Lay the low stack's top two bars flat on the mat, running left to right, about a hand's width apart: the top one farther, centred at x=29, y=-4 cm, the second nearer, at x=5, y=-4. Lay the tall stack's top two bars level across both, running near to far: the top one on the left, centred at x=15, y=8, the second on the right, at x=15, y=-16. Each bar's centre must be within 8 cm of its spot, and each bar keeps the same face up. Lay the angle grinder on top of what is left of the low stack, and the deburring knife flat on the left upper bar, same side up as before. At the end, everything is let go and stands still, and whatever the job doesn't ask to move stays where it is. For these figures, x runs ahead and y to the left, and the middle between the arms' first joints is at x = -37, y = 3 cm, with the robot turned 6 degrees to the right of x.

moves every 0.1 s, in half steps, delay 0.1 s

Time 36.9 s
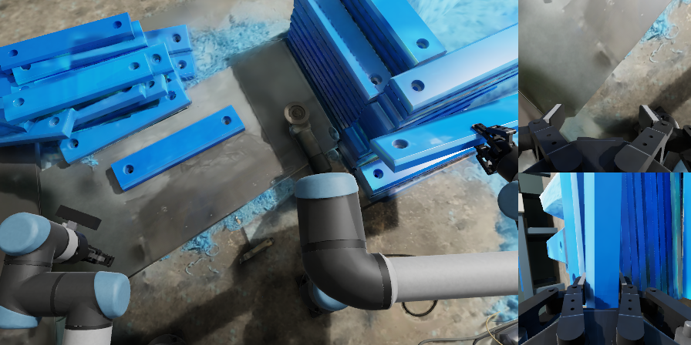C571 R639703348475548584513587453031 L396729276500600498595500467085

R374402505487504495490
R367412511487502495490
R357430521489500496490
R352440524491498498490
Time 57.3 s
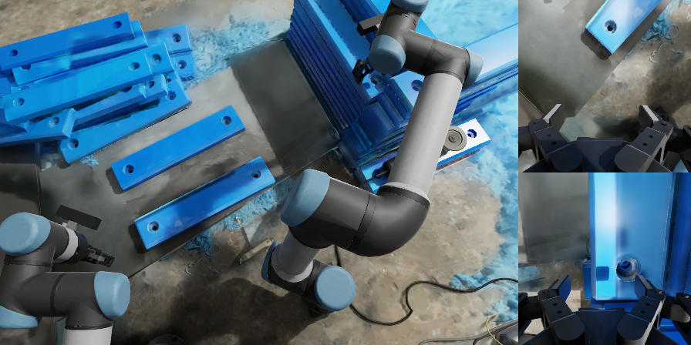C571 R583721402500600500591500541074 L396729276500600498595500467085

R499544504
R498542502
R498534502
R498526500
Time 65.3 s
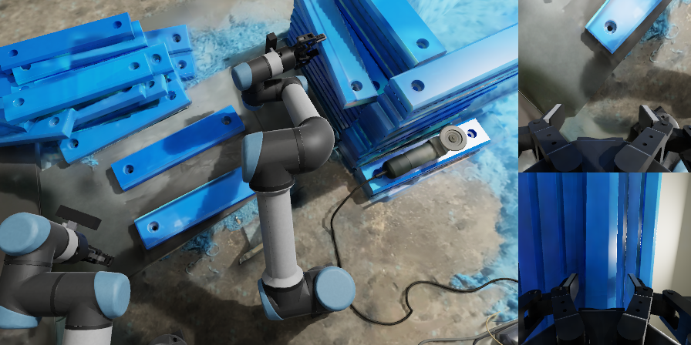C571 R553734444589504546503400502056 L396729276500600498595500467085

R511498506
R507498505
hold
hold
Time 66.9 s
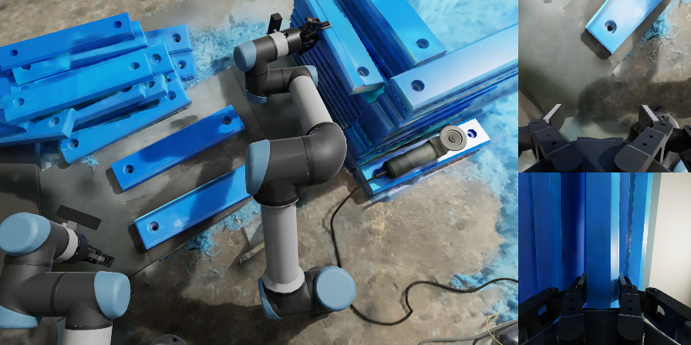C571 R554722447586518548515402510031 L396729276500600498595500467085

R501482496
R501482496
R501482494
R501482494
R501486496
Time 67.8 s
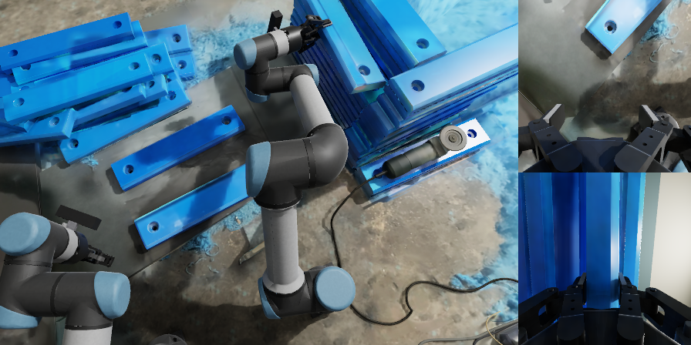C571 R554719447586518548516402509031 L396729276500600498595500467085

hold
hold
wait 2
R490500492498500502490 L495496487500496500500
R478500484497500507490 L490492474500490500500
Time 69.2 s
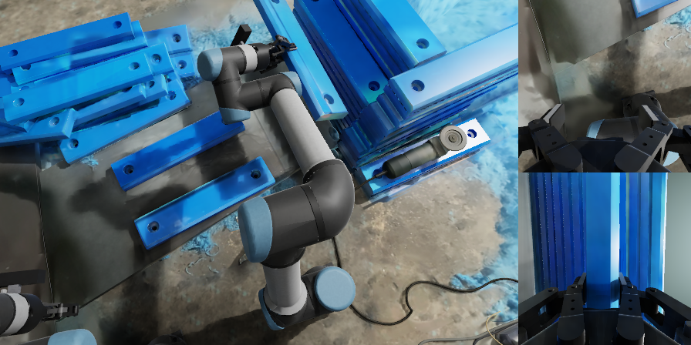C571 R523719422573547549545412518031 L384718240501600497599500512085

R376532402497496515490 L493490477500490500500
R378536402496496511490 L497494488
R380546401497496505490
R382548403498496500490
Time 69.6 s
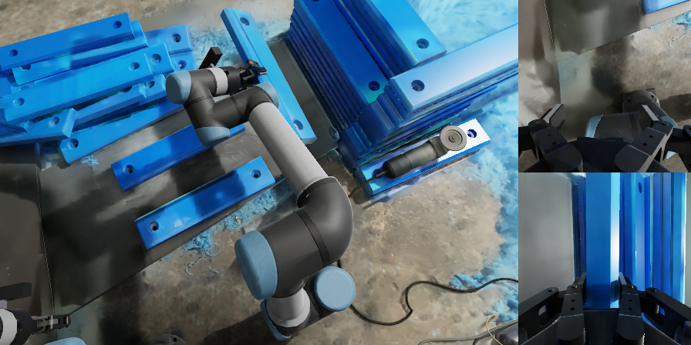C571 R500724404567555550552417521031 L382716235501600497598500519085

R382552403
R383552405499496496490
R383556405
R383554405501494496490
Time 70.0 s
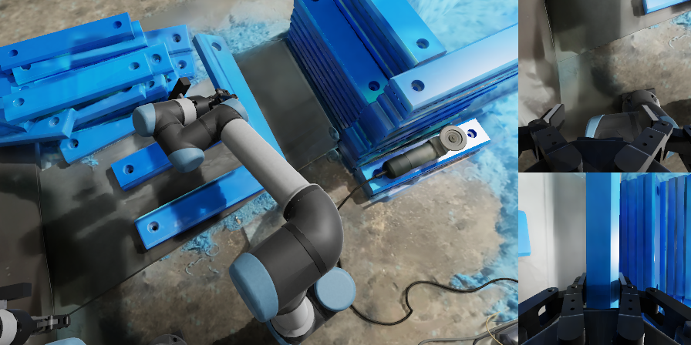C571 R479733386566555551552417522031 L382716235501600497598500519085

R383554407
R381554407
R381556407499498496490
R381556405499496496490
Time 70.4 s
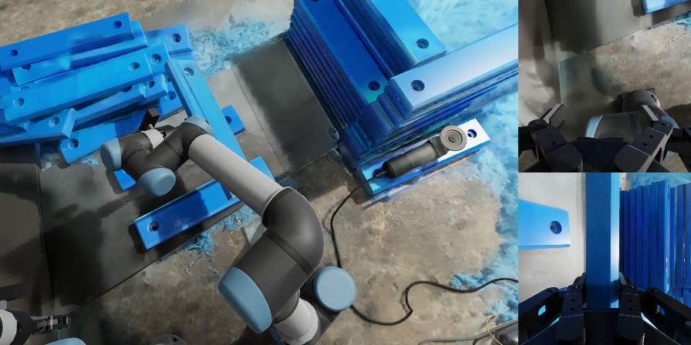C571 R457741369566554553551417522031 L382716235501600497598500519085

R383560407499496496490
R383564407499496496490
R390578409501496494490
R394588411500496492490
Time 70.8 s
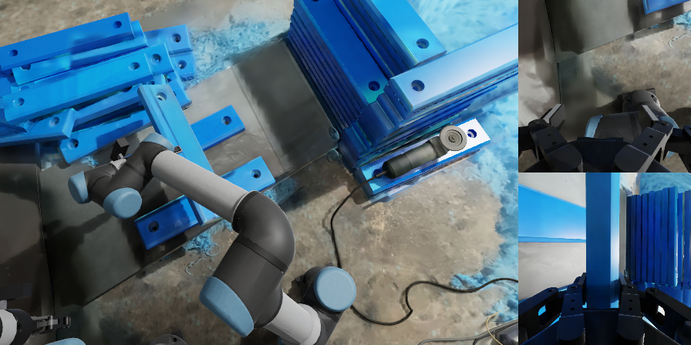C571 R436750352565553555549416523031 L382716235501600497598500519085

R407600422502498491490
R417608430502500491490
R447602452502500491490
R466590467500500492490
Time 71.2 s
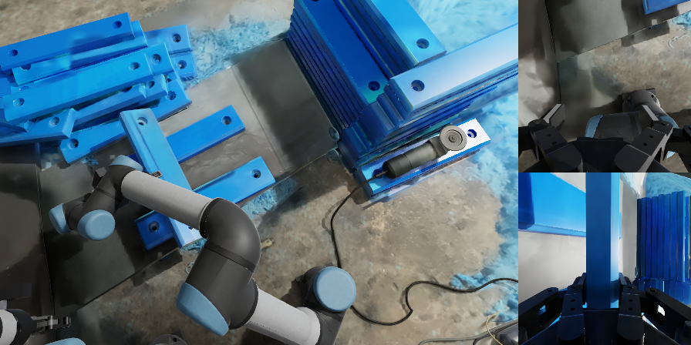C571 R419767339566549556546414521031 L382716235501600497598500519085

R488566484
R494552491
R501530496
R501520496
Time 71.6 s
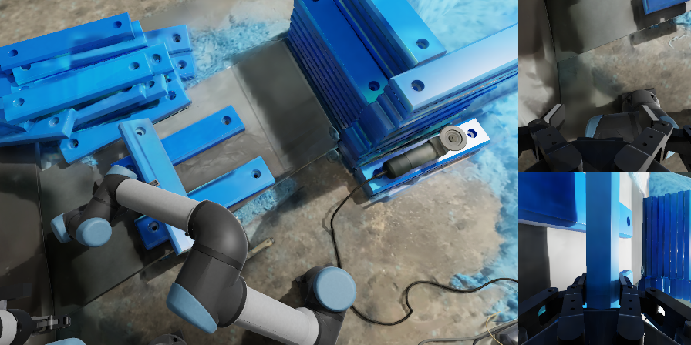C571 R416776336567548557545413521031 L382716235501600497598500519085

R503514495
R503514495
R503514495
R503514495
R503510495
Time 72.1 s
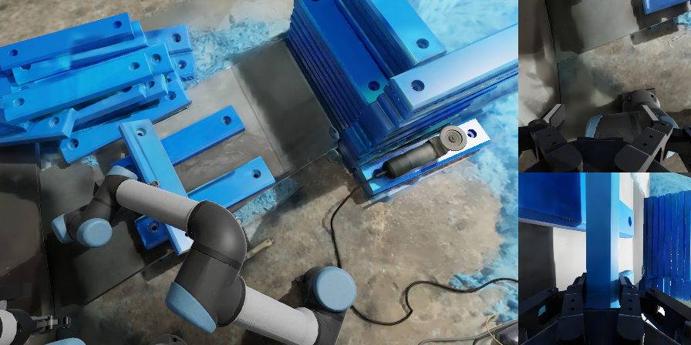C571 R416778336567548556544413521031 L382716235501600497598500519085

R503506497
R502502498
hold
hold
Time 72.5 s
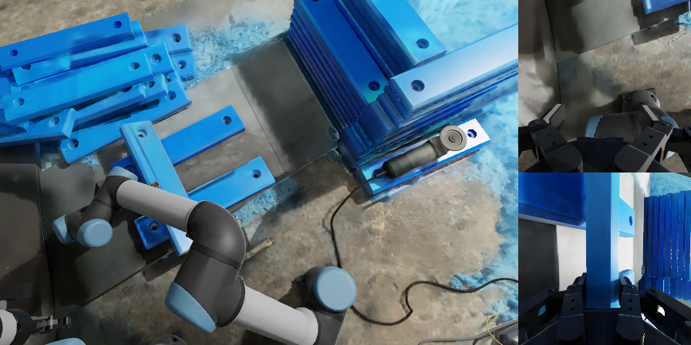C571 R416778336568547556543413521031 L382716235501600497598500519085

hold
hold
R500500500500500500525
R500500500500500500525
R500510502499500504525
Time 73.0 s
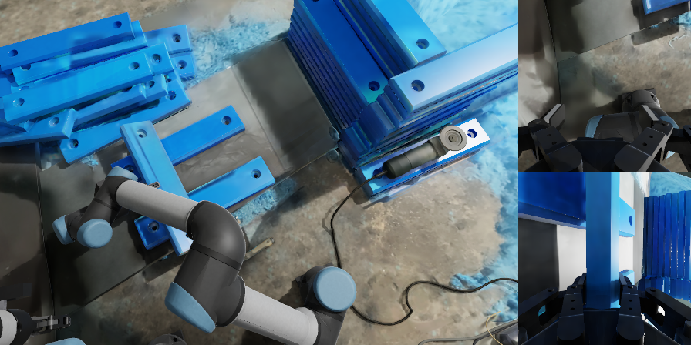C571 R416778336568547556543412522034 L382716235501600497598500519085

R502520502497500507519
R495526495494500511507
R487526487493500514500
R477518478491500514500
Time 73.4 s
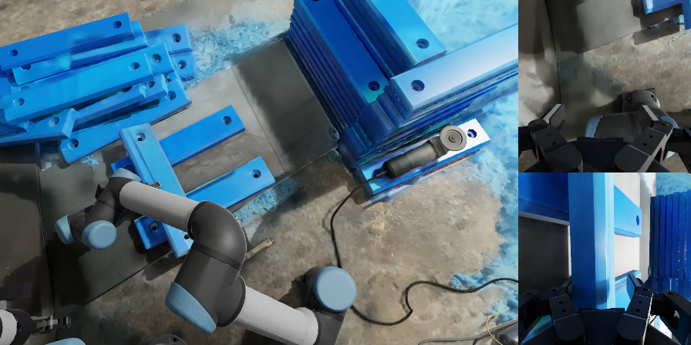C571 R415782335565552556547415523056 L382716235501600497598500519085

R471508472493500514500
R469492472493500514500
R472484473493500514500
R482452483492500518500
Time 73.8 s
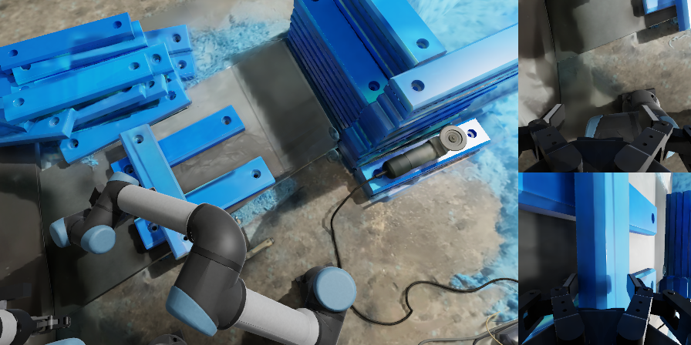C571 R410784331561559553554421527056 L382716235501600497598500519085

R490426490490500521500
R508410488484496522500
R521414483480490521500
R557436471474478512500
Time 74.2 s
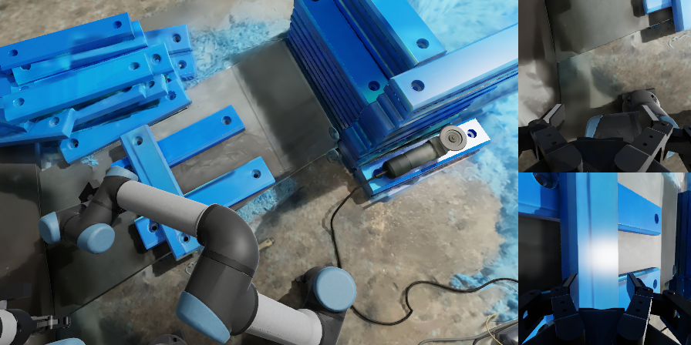C571 R409772328552570549563430534056 L382716235501600497598500519085

R584458461470468504500
R617478448464456496500
R631484443462450494500
R642488438459444491500
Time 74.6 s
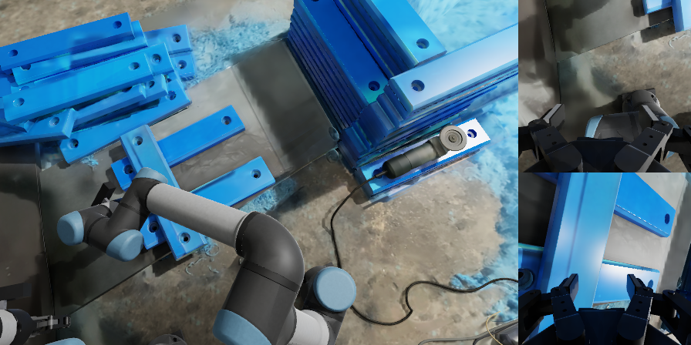C571 R425764320540580544553440560056 L382716235501600497598500519085

R642488438459444491500
R644488436459444491500
R644488436459444493500
R644488436457444493500
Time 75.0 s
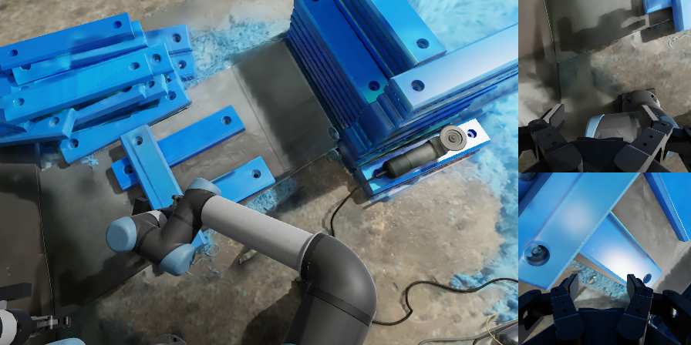C571 R451762308531588535523458588056 L382716235501600497598500519085

R642490436457444493500
R642504436459444491500
R642518438461442490500
R630552447467446491500
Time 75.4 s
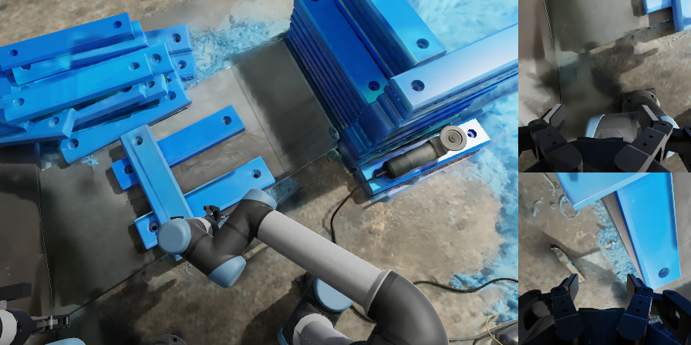C571 R477761297526594521486482597056 L382716235501600497598500519085

R616578458472450494500
R588614472481460496500
R568632485487464497500
R544630494494474499500
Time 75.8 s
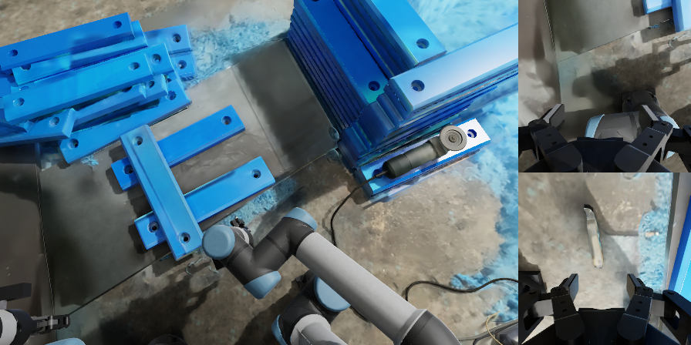C571 R497776290525596514457498590056 L382716235501600497598500519085

R531616499496480499500
R516580500498490500500
R512556499498494500500
R506524499
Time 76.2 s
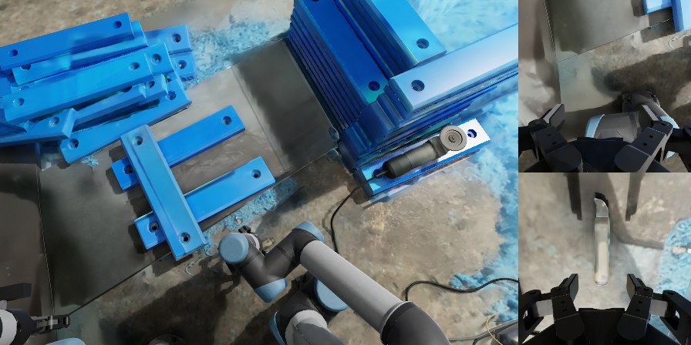C571 R502794290523596515447500585056 L382716235501600497598500519085

R503514497
R501506496
R501506496
R501504496
R501504496
R502504498
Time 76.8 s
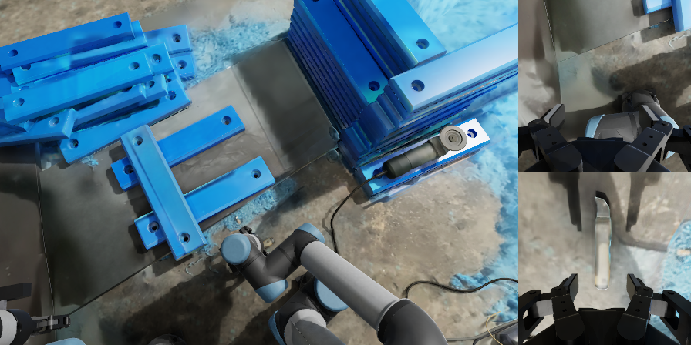C571 R503796290523596515446500584056 L382716235501600497598500519085

hold
hold
hold
hold
R500510498500502500490
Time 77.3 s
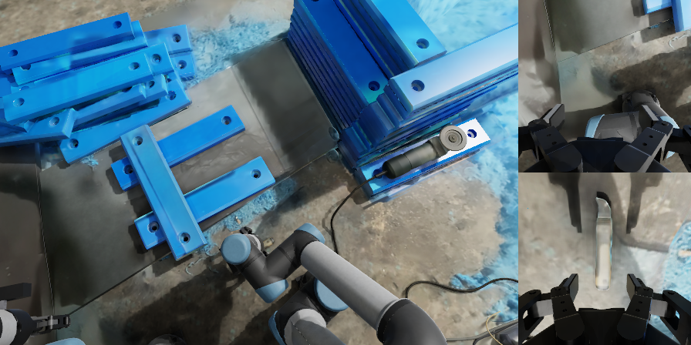C571 R503797290523596514446500584056 L382716235501600497598500519085

R498518498500502500490
R495528497500502498490
R496530499
R498530498500502500500
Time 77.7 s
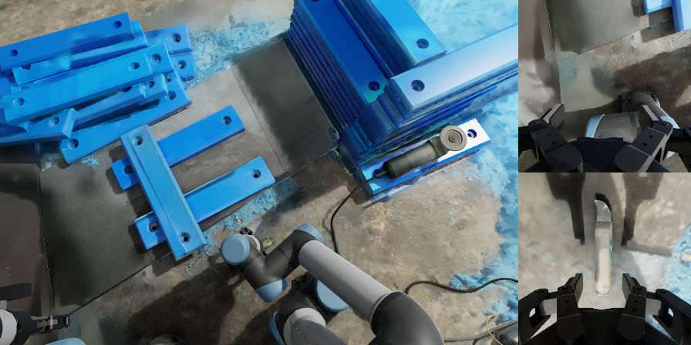C571 R502800290524596514447501585046 L382716235501600497598500519085

R500526500
R500520498
R500516500
R500508500
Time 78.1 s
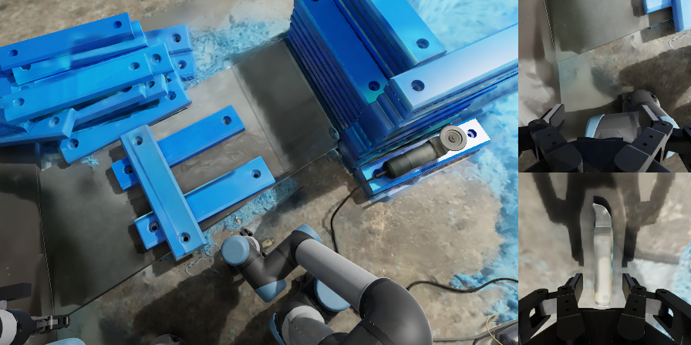C571 R502805289523596514448500585046 L382716235501600497598500519085

R500504500
hold
hold
R500500500500500500460
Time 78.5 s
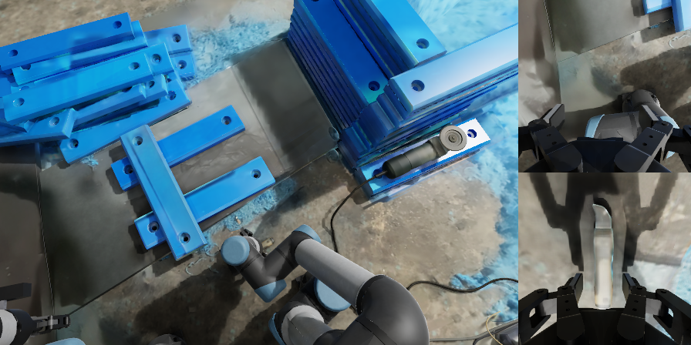C571 R502806289523596514448501585046 L382716235501600497598500519085

R500500500500500500460
R500496500500500500460
R500494500500500500469
R500484500500500500478
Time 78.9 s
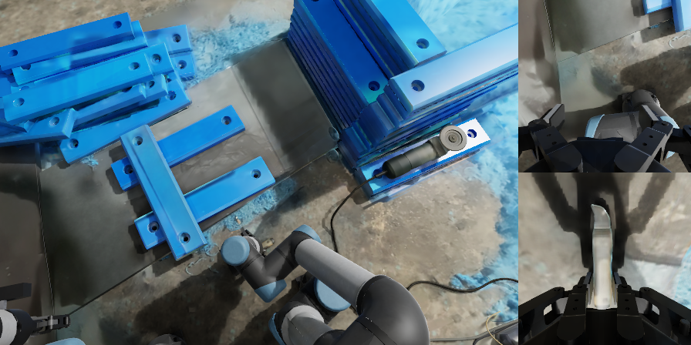C571 R502805289524596514448501585022 L382716235501600497598500519085

R498476502502500500478
R498452500502500500478
R498438498
R498440498
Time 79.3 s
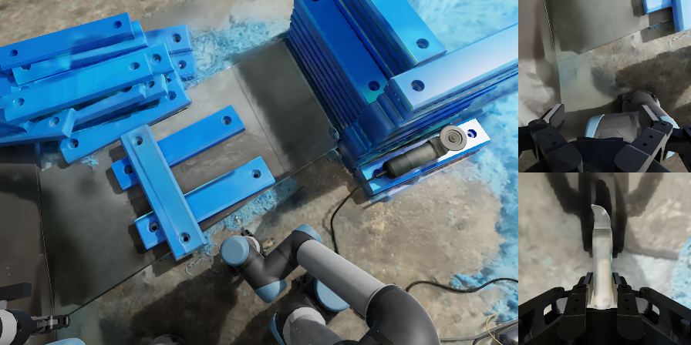C571 R503800289524596514448501585022 L382716235501600497598500519085

R498456500
R498478502
R498488502
R498496502
